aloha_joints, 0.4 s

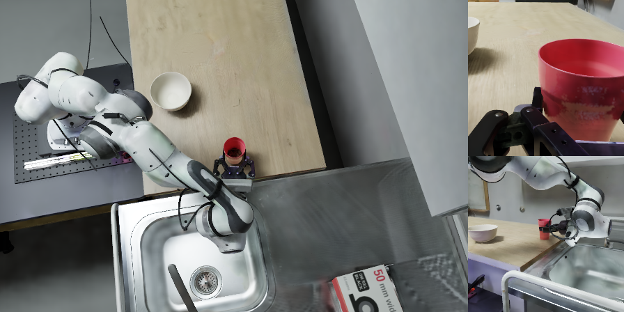R joints -41 56 -13 -74 66 63 39, 539 -256 64, 21 97 -15, 98 -21 0, 67. Camera 456 -682 1342, 6 30 -95, 98 -19 0
[-0.707, 0.971, -0.227, -1.287, 1.145, 1.098, 0.682, 0.76]

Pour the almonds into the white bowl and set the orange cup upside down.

[-0.709, 0.928, -0.224, -1.303, 1.147, 1.085, 0.706, 0.31]
